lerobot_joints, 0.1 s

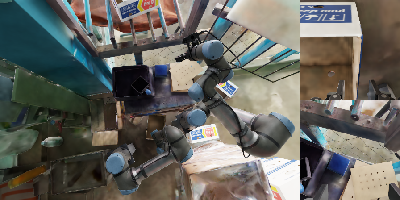R joints -74 -55 -112 -79 82 15, 374 -375 1039, 45 -3 -89, -2 -100 3, 87. L joints -179 -178 -108 -9 107 31, -50 1 163, 26 39 -88, -84 55 0, 40. Camera 83 9 1886, 17 -9 -98, -47 -88 0
{"right_j1.pos": -73.6, "right_j2.pos": -55.1, "right_j3.pos": -111.8, "right_j4.pos": -79.1, "right_j5.pos": 82.0, "right_j6.pos": 14.8, "right_grip.pos": 100, "left_j1.pos": -179.1, "left_j2.pos": -177.8, "left_j3.pos": -107.7, "left_j4.pos": -9.0, "left_j5.pos": 106.7, "left_j6.pos": 30.8, "left_grip.pos": 45}

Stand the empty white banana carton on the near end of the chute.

{"right_j1.pos": -73.6, "right_j2.pos": -55.1, "right_j3.pos": -111.8, "right_j4.pos": -79.1, "right_j5.pos": 82.0, "right_j6.pos": 14.8, "right_grip.pos": 100, "left_j1.pos": -178.1, "left_j2.pos": -181.9, "left_j3.pos": -105.6, "left_j4.pos": -6.8, "left_j5.pos": 107.2, "left_j6.pos": 31.7, "left_grip.pos": 45}
